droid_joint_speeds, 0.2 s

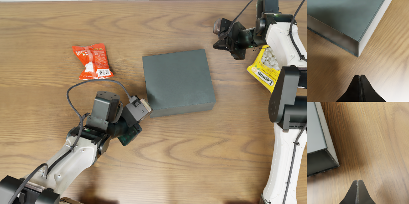R joints -3 143 118 -52 -45 -77, 532 -159 65, 19 69 -70, 98 -21 7, 0. L joints -19 82 31 -4 21 28, 280 91 71, 39 -51 -76, -79 -61 0, 0. Camera 37 30 917, 33 2 -94, 0 -100 -2

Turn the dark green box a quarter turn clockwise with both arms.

[0.22, 0.10, 0.02, 0.14, 0.02, 0.21, 1.00, -0.47, 0.48, 0.16, 0.49, -0.29, -0.42, 1.00]
